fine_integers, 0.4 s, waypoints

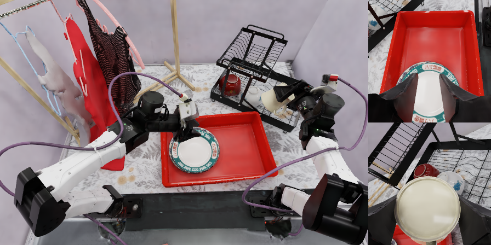R 376 -342 234, 98 12 -12, 4 -84 -54, 79. L 212 -10 246, 16 -93 -33, -99 -15 -7, 33. Camera -128 22 850, 52 2 -86, 0 -100 -3
37552,-34247,23364,-20097,4645,-17140,7863,21197,-993,24559,15614,-14144,11780,3255

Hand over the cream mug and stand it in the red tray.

34959,-29277,25439,-17415,6202,-15486,3720,23481,-2723,25825,15119,-10651,11550,3363
